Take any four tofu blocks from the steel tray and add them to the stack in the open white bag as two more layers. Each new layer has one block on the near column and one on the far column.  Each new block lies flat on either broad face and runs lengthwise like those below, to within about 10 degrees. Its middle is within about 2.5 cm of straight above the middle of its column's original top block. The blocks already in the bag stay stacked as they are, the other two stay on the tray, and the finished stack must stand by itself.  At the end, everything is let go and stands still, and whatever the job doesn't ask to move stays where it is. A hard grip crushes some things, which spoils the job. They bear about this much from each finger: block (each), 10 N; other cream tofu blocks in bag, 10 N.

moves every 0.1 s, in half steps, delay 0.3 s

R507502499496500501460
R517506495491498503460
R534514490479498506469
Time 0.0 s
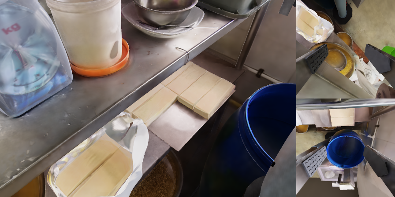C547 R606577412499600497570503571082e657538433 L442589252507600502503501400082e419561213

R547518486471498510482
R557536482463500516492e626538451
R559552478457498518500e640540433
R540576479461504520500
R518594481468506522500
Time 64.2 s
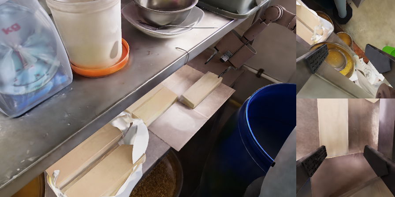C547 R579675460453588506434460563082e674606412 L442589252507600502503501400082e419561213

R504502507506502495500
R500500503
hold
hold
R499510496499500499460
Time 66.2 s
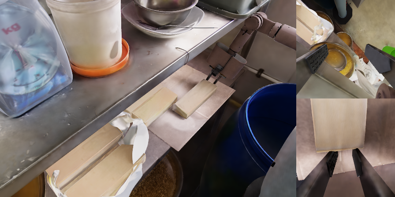C547 R574688446469595498429478567031e660614412 L442589252507600502503501400082e419561213

R491500481
R496500493
hold
hold
R507492499499500501540
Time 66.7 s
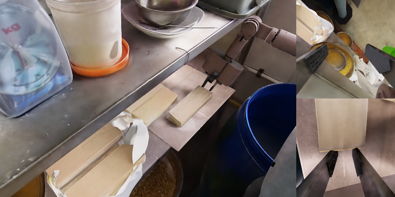C547 R568688436469595497429478567031e657617410 L442589252507600502503501400082e419561213

R516484499500500500540
R520472498496500501529
R524464499490498504512
R513458499480496511505
R500458494468494516500
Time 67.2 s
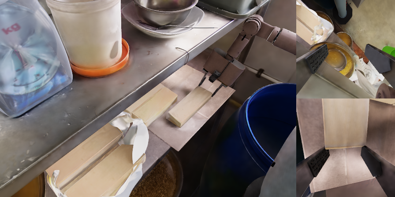C547 R569686435468595496428479566074e659616410 L442589252507600502503501400082e419561213

R482460481464496520500
R470462471464496526500
R452474449468494530500
R440482433471496533500
R435486424472494534500
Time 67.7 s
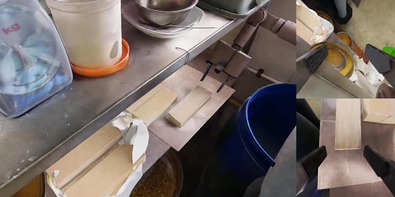C547 R569676431457586473427485567082e661613413 L442589252507600502503501400082e419561213

R436488426471494533500
R441490434475496529500
R450490443479496525500
R462502462485496516500
R470512479488498511500
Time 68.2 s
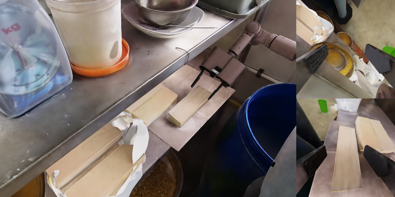C547 R555671415438561450428480566082e654621406 L442589252507600502503501400082e419561213

R479518495494500505500
R486522502
R493514504
R497504500
hold
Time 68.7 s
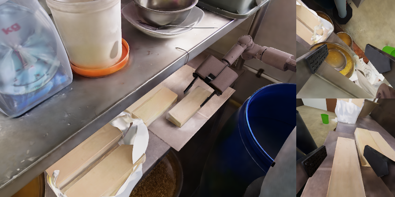C547 R547673408433548443429479567082e647626402 L442589252507600502503501400082e419561213

hold
R497508500
R493516498
R490522501
R490524507
R485524511
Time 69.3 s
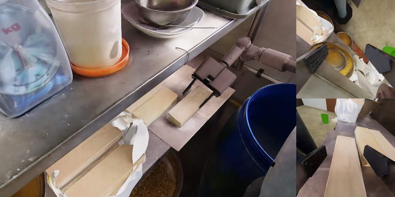C547 R546675408433548443429479567082e645626402 L442589252507600502503501400082e419561213

R484524512
R490526507493500493500
R496528501486500485500
R500524500482500481500
R501520499480500478500
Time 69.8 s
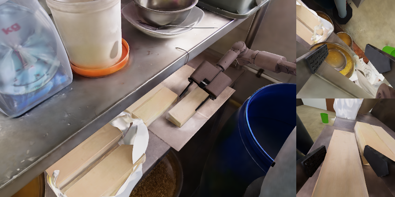C547 R543682410433548443428481567082e639626403 L442589252507600502503501400082e419561213

R499510499488500487500
R494500500
hold
hold
hold
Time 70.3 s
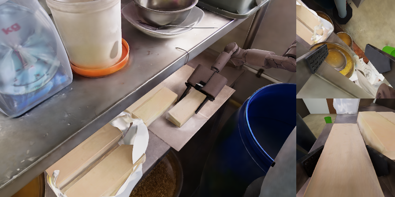C547 R544688410440549437427499568082e629622407 L442589252507600502503501400082e419561213

R500500500500500500495
R500500500500500500495
R500500500500500500495
R500500500500500500495
R500500500500500500495
hold
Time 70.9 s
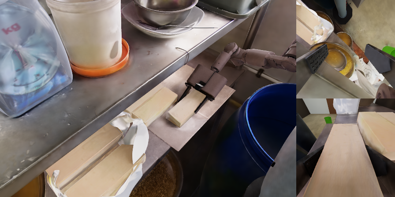C547 R543688410440549437427499568078e628622407 L442589252507600502503501400082e419561213

hold
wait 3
R500488500
R500478500
R500456500
R501440501
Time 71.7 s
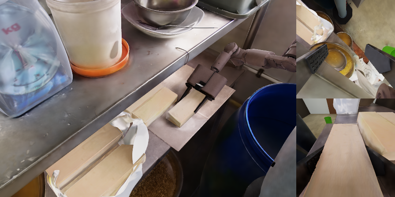C547 R543688409440550437427499568075e629622407 L442589252507600502503501400082e419561213

R501448501
R501464501
R500482500
R500494500
hold
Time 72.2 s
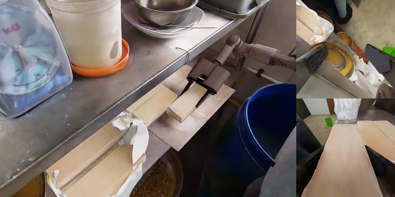C547 R544677409441550437427500568075e634622407 L442589252507600502503501400082e419561213

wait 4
R495488494499500501500
R489480488
R478458474497500503500
R472442461496500504500
R461420446494498508500
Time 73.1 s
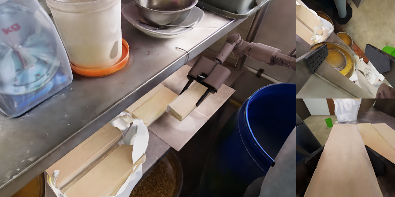C547 R543675408440549437427500568075e635622407 L442589252507600502503501400082e419561213

R454408439494498508500
R447402432494498508500
R444404429493498510500
R439408423491500511500
R436412420491500511500
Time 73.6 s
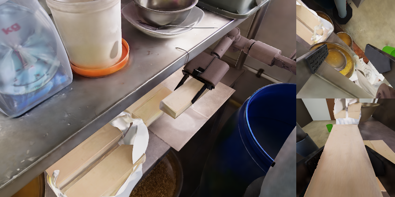C547 R534656397438543434427501569075e635625404 L442589252507600502503501400082e419561213

R432420416492498512500
R428426414491500511500
R425432411490500512500
R424436410490498512500
R421444404490500510500
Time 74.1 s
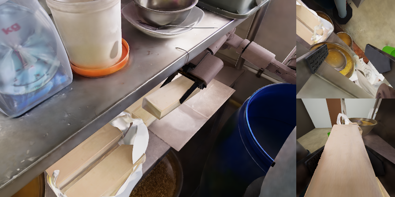C547 R518634377435533431427501569075e626628398 L442589252507600502503501400082e419561213

R419448401491500511500e430512434
R420460397493500510500e428508428
R417468394494500505500
R418480391
R416486390
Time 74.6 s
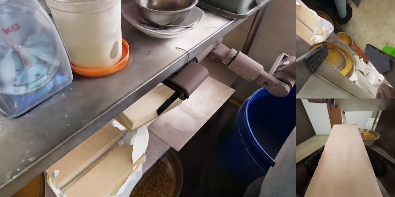C547 R498621353433521429427500569075e611631385 L442589252507600502503501400082e419561213

R419496392
R422502393500498500500
R438526413507498493500
R451544433513500488500
R472562461519500485500
